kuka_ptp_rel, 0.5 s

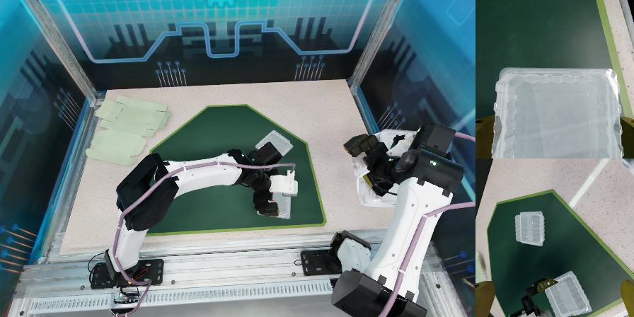R joints -35 51 64 -74 -30 25, 200 -342 244, 63 17 -76, -57 -56 -60, 92. L joints -60 119 87 -31 22 36, 191 -148 57, -12 -54 -84, -98 19 2, 82. Camera -136 -6 824, 53 -3 -85, -6 -100 0

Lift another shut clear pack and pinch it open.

R: PTP_REL {A1 24.12, A2 -1.21, A3 -15.48, A4 26.75, A5 -13.13, A6 -18.87}
R: GRIP(92.6)
L: PTP_REL {A1 15.25, A2 -25.06, A3 -21.96, A4 18.95, A5 19.00, A6 -9.59}
L: GRIP(68.3)
